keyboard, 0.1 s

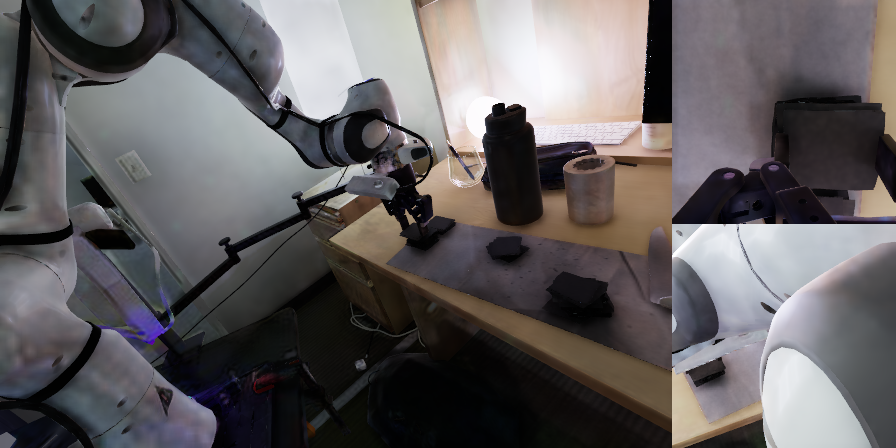R 32 409 687, -1 100 0, -60 0 80, 54. Camera 457, -18 42 89, 92 38 0

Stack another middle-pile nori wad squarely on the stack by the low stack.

> x40
